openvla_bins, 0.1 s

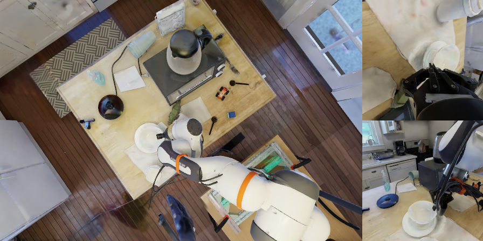R -98 82 1045, -44 16 88, -86 20 -47, 3. Camera 1126, 1 -4 -100

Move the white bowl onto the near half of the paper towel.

142 141 127 128 128 125 1
